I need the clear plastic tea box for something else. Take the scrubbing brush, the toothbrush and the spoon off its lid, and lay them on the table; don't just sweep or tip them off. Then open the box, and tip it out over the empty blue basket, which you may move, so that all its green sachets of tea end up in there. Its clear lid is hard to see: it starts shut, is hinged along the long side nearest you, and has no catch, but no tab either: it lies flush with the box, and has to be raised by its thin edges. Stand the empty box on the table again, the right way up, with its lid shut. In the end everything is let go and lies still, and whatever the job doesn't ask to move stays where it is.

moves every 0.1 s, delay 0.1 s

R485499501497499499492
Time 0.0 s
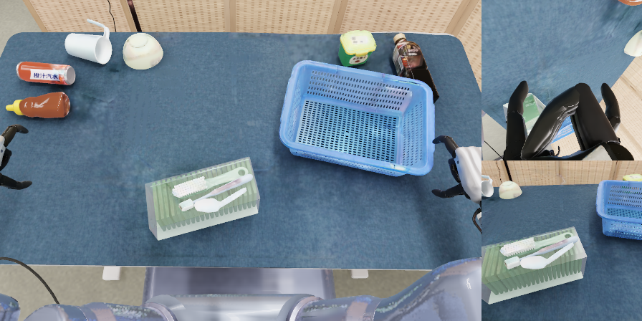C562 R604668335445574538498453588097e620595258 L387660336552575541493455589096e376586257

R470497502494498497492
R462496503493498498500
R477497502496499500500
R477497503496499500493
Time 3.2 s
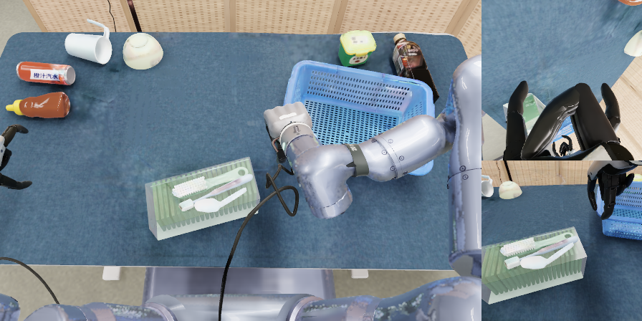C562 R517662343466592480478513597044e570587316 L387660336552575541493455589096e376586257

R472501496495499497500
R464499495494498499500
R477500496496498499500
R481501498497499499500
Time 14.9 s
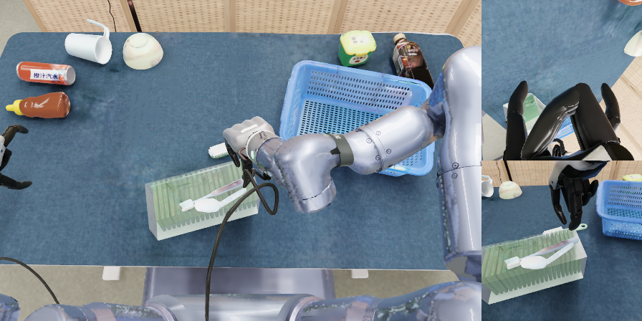C562 R499661330468586461458524588029e565585317 L387660336552575541493455589096e376586257

R503501493
R502500493
R502500493
R502500493500499501500
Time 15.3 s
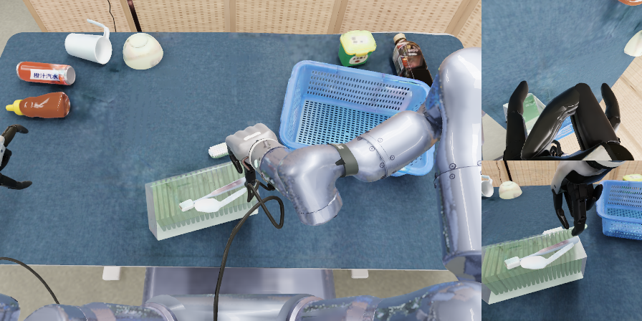C562 R500661326468586461458524588029e565586317 L387660336552575541493455589096e376586257

R502500495
R501500498
hold
hold
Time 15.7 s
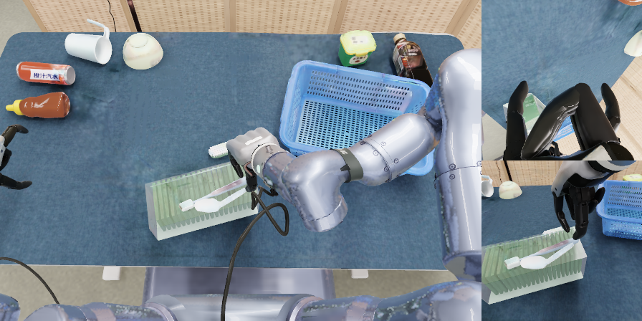C562 R501661325467586460457524587029e564587317 L387660336552575541493455589096e376586257

hold
R494505494
R487510486
R489515488
R496517496
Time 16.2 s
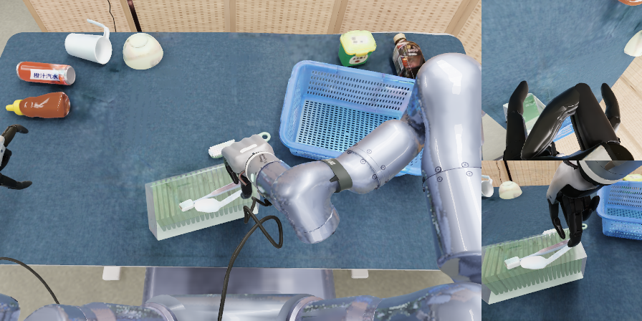C562 R498664321467586460457524587029e560589317 L387660336552575541493455589096e376586257

R500515500
R500512500
R500508501
R500506500
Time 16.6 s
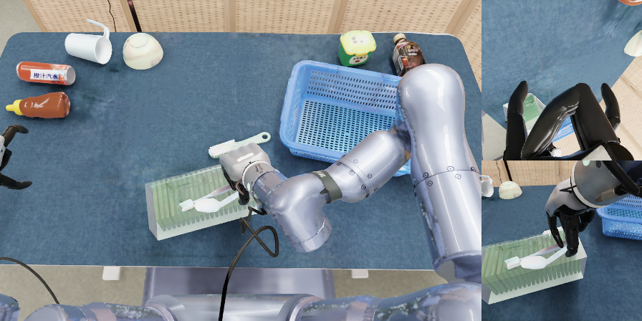C562 R497669321467586460457524587029e558594317 L387660336552575541493455589096e376586257

R500503500
hold
R501502500499501500475
R501502500499501500475
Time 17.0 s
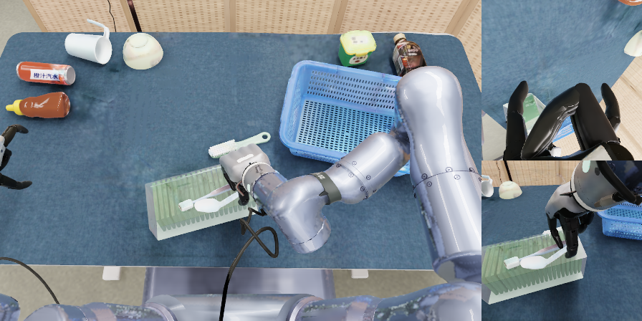C562 R497670321467586461457524587017e558594317 L387660336552575541493455589096e376586257

hold
hold
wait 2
R500494500
R500488500
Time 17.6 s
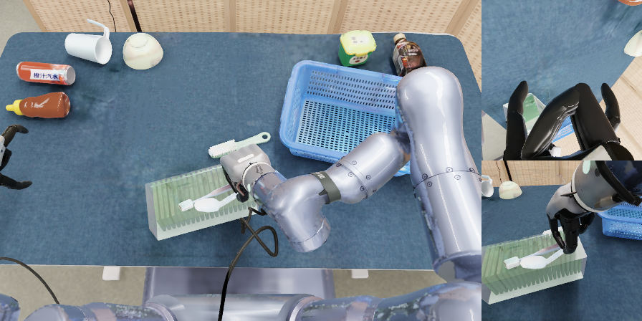C562 R497670321467585460458525587003e559594317 L387660336552575541493455589096e376586257

R500482502
R501480504
R507479510
R513479515
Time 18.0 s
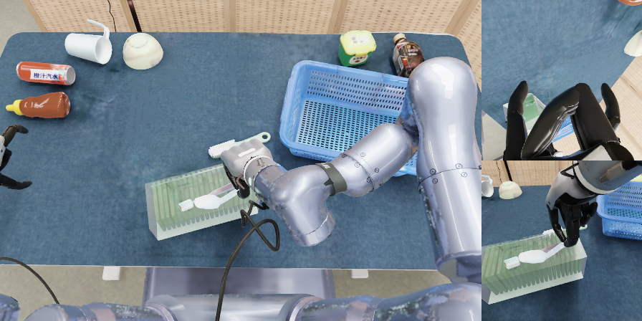C562 R498664321467585460458525587003e560590317 L387660336552575541493455589096e376586257

R509487511
R502495504
R499498500
R499498501
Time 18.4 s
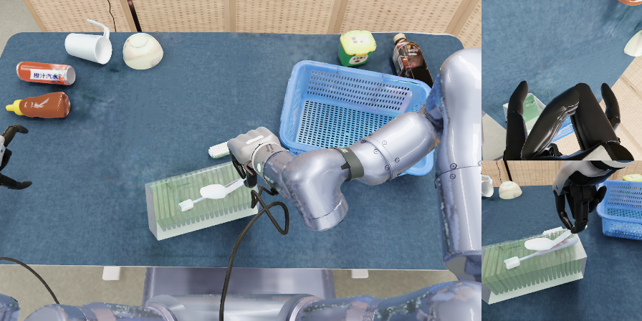C562 R501661324467585460458525587003e565586317 L387660336552575541493455589096e376586257

R499498501
R500498501
R500498501
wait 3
R488500510
R477501520
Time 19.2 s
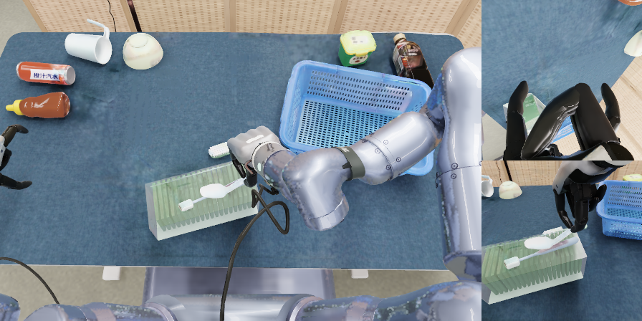C562 R501660326467586460458524587003e565586317 L387660336552575541493455589096e376586257

R472501523
R472502521
R471501522
R471501521
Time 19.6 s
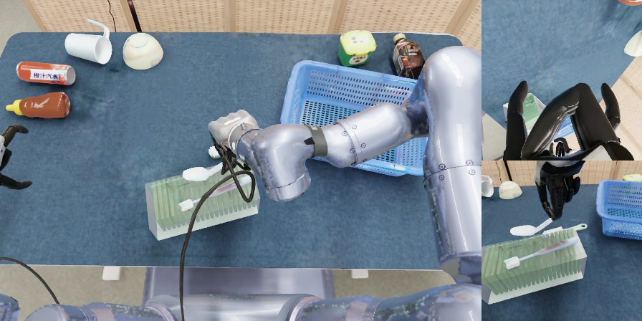C562 R490660335467586461458524588003e559586317 L387660336552575541493455589096e376586257

R472502521
R472504521
R472504520
R474512518
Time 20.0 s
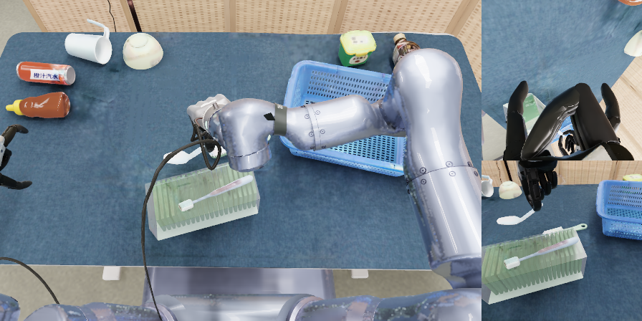C562 R479661345467586461458524588003e550587317 L387660336552575541493455589096e376586257

R475519517
R480520514
R485525510
R488532508
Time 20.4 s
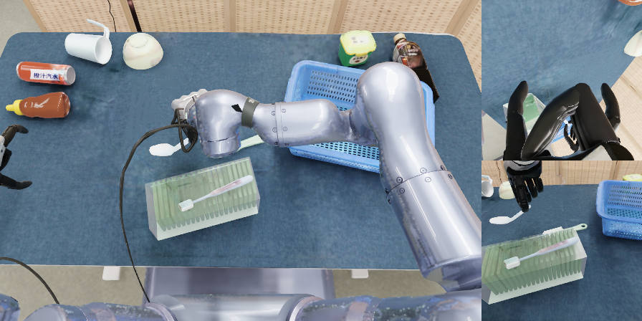C562 R470667353466585461458524588003e542592315 L387660336552575541493455589096e376586257

R492529505
R493528504
R494529504
R495528501
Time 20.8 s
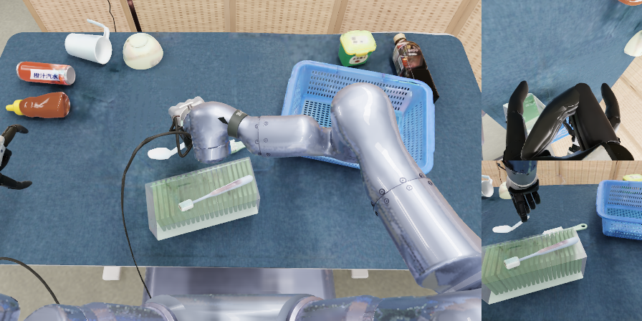C562 R467679356466585461458524588003e537599313 L387660336552575541493455589096e376586257

R496518500
R497514500
R498514501
R499514500
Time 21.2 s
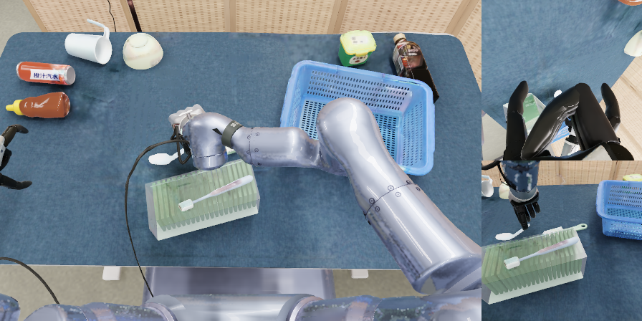C562 R465686356466585460458524588003e534603311 L387660336552575541493455589096e376586257

R498512500
R499510500e493498498
R499508500e493497498
R500507501
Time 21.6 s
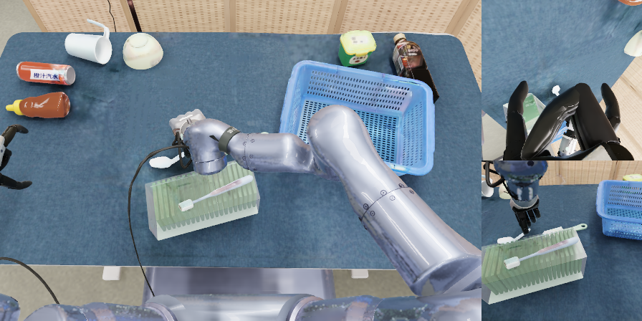C562 R465690356466585460458524587003e532605310 L387660336552575541493455589096e376586257

R500508501
R500508498
R500505499
R500502499
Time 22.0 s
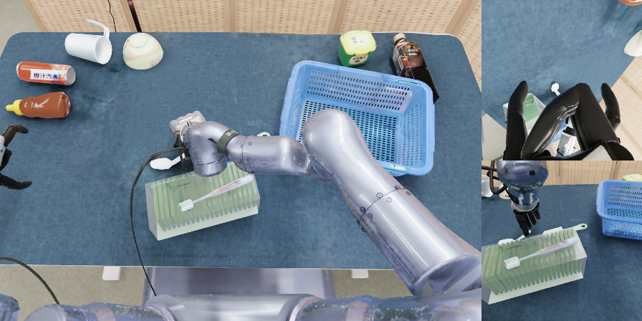C562 R465693357467585460458524587003e531605309 L387660336552575541493455589096e376586257

R501502499500500499521
R501501499500500499521
R501501499500500500511
hold
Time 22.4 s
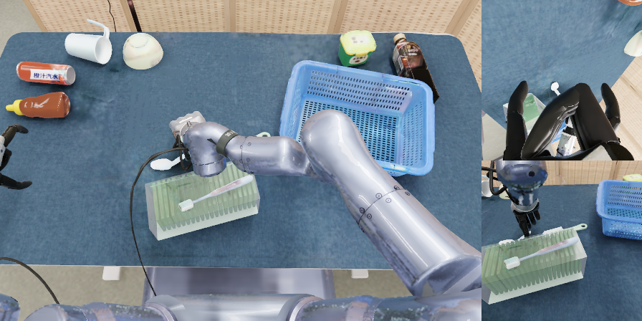C562 R465693357467586460458524587014e531606309 L387660336552575541493455589096e376586257

hold
hold
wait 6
R500482500
R500463500
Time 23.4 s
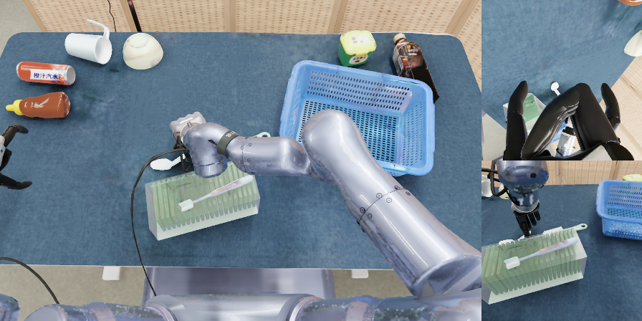C562 R465692356467586460458524587014e532604310 L387660336552575541493455589096e376586257

R505453498501500500505
R509453492501499501505
R520460484502499501507
R529466479503499502506
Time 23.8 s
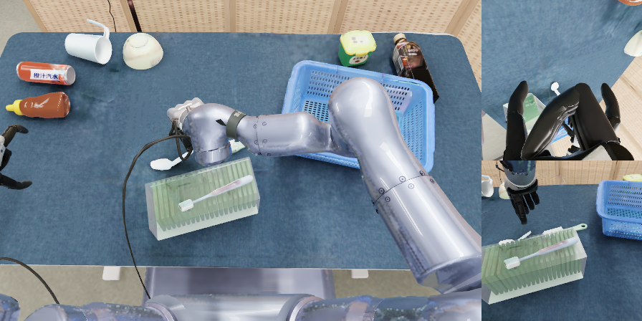C562 R468675353467586461456523587016e539594314 L387660336552575541493455589096e376586257

R532476479503499501508
R530483482503499500506
R525487483503499500500
R526491482502499501505
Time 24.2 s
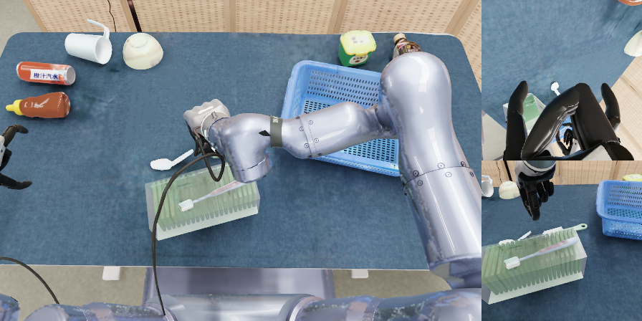C562 R479665344466586463455519587021e551587317 L387660336552575541493455589096e376586257

R526494482502499501505
R525496483
R515497490
R512500493
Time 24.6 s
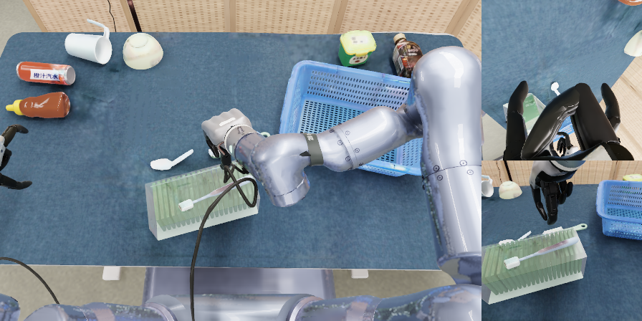C562 R489663337465587465454517587023e559586317 L387660336552575541493455589096e376586257

R511501491
R512501491
R509500493
R508501495
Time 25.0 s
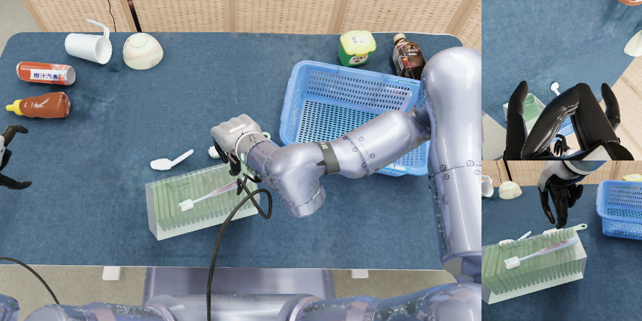C562 R493663334465587465454517587023e562586317 L387660336552575541493455589096e376586257

R506501495501500500500
R506501496
R505501495
R506501495
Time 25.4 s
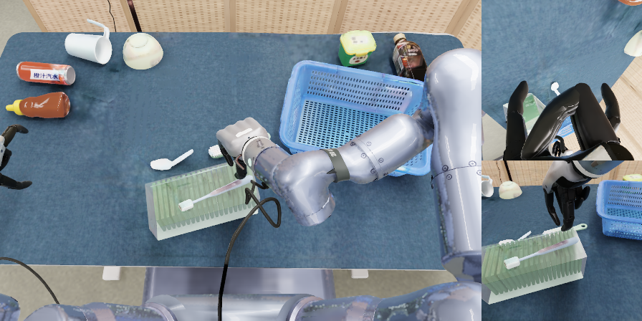C562 R496663332465587466454516587023e564587317 L387660336552575541493455589096e376586257

R504500497
R502500499
hold
hold
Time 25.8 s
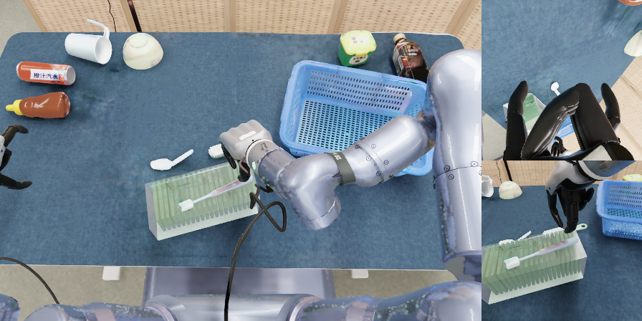C562 R497663331465587466454516587023e564587317 L387660336552575541493455589096e376586257

hold
R492509492
R485517484
R488521487
R496519496
R500514500
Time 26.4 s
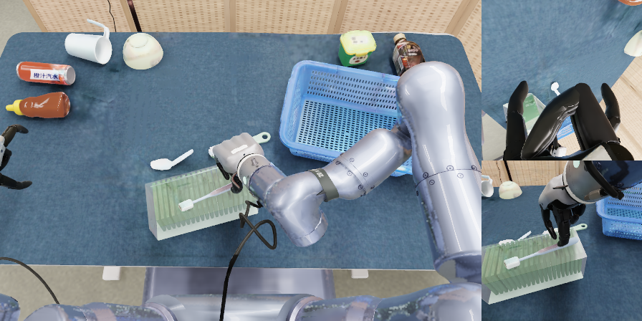C562 R494670327465587466454516587023e558593317 L387660336552575541493455589096e376586257

R499510499
R499507499500499500491
R499506499500499500491
R499503499
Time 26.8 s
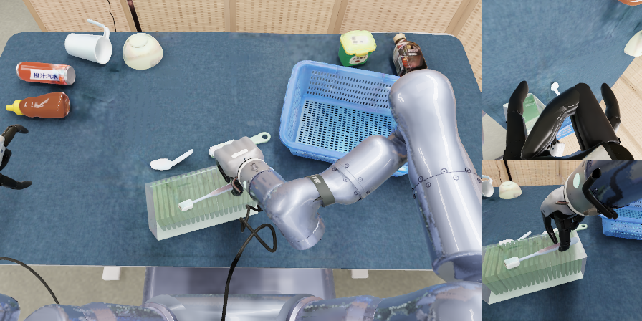C562 R494673327466587466453516587022e558595317 L387660336552575541493455589096e376586257

hold
R499501499500500501483
R499501499500500501483
R499501499499500500494
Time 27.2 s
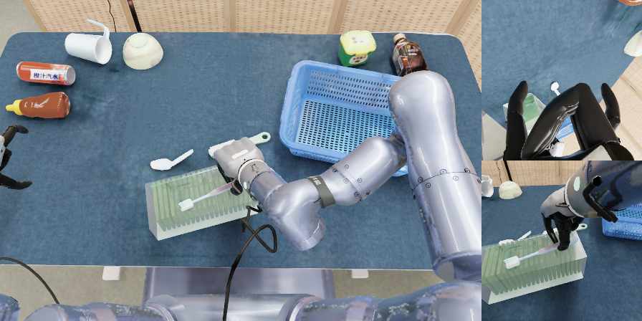C562 R494674327465587466453515587011e558596317 L387660336552575541493455589096e376586257

R500500499499500500494
R500500499500500500494
R500494499
R500488500
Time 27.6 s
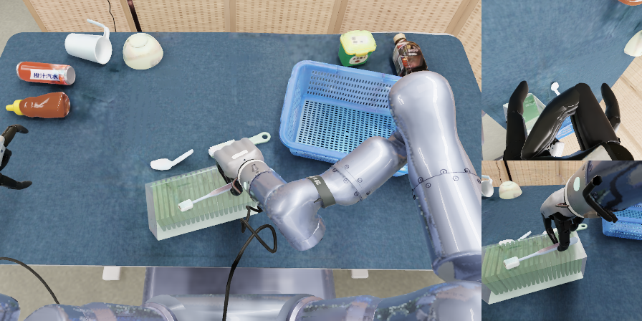C562 R494674327465587465453516587011e559595317 L387660336552575541493455589096e376586257

R500482503
R501479505
R508478510
R513477516
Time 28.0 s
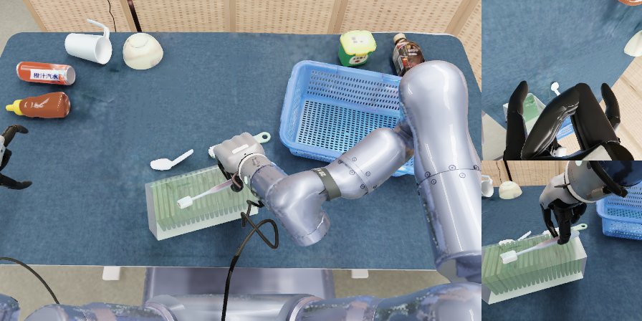C562 R494667327466587465453516587011e560591317 L387660336552575541493455589096e376586257

R510486512
R502494505
hold
hold
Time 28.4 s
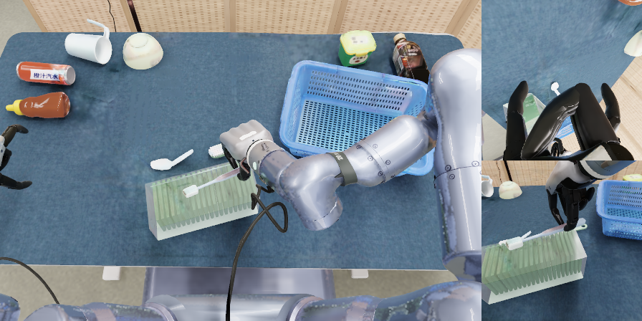C562 R497663331465587466453516587011e565586317 L387660336552575541493455589096e376586257

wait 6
R500500515
R499500530
R500500538
R499501522
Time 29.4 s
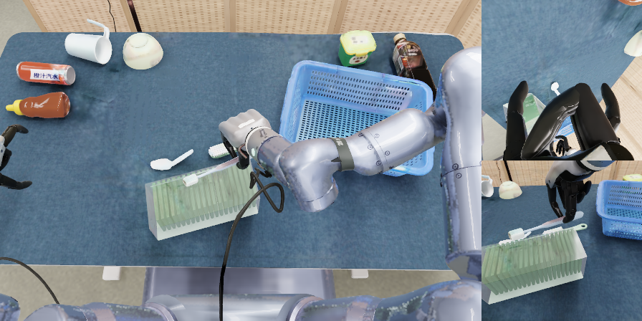C562 R497663339466588466453515587011e567585316 L387660336552575541493455589096e376586257

R499501522
R498502529
R500500537
R500501521
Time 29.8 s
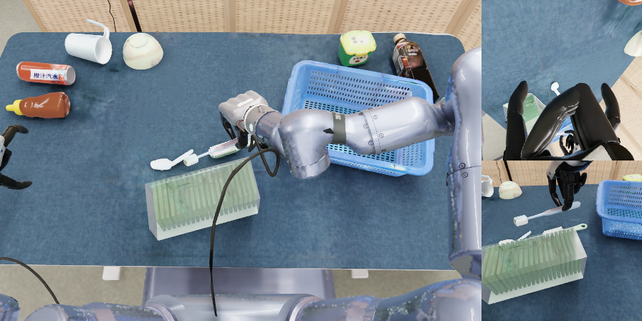C562 R496663350466588466453515587011e569584316 L387660336552575541493455589096e376586257

R499502521
R499504529
R499503536
R498503519
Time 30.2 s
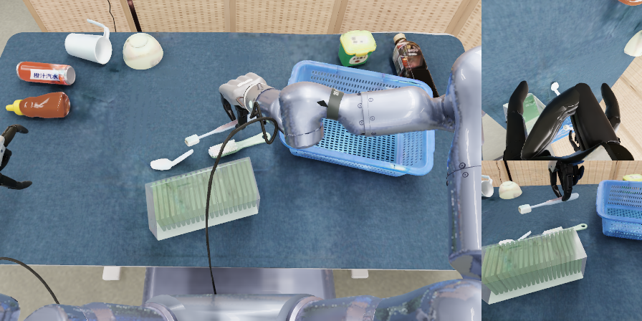C562 R496663362465588466453515587011e569584316 L387660336552575541493455589096e376586257

R497510517
R498519523
R499520526
R498525518
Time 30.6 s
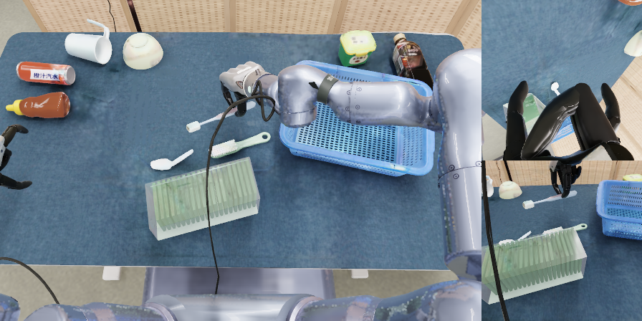C562 R496667373465588467454515587011e566587316 L387660336552575541493455589096e376586257

R497532513
R499531509
R500532507
R499532507
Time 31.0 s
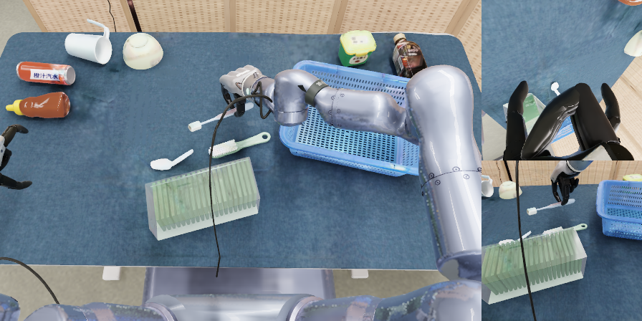C562 R495678379465587466454515587011e561595317 L387660336552575541493455589096e376586257

R500531504
R500519501
R500516500
R501516502
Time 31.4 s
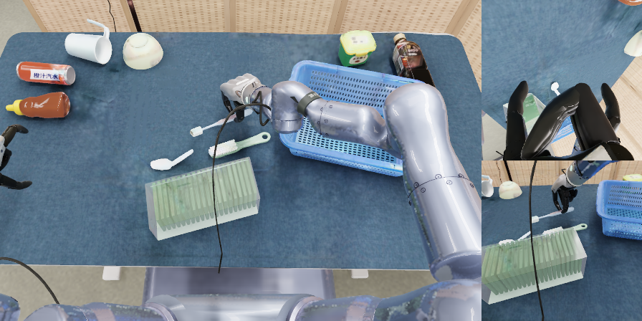C562 R494687381465587466453515587011e558602316 L387660336552575541493455589096e376586257

R501517501
R500514500
R500511499
R500510499
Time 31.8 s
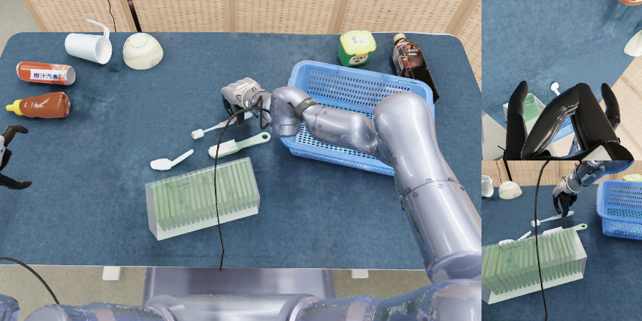C562 R494692382465587466454515587011e556605315 L387660336552575541493455589096e376586257

R501507500
R501507499
R500508498
R500510498
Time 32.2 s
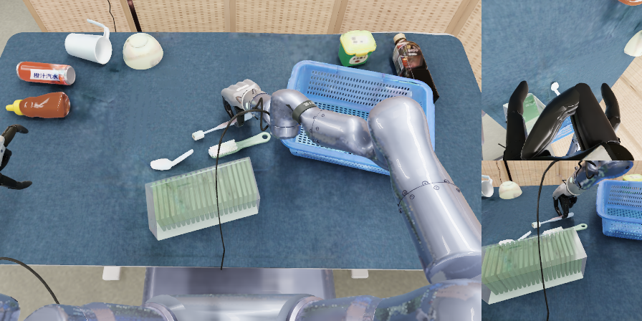C562 R495694383465587466453515587011e555607314 L387660336552575541493455589096e376586257

R500507498
R501504499
R501502499499500500518
R501502498499500500518
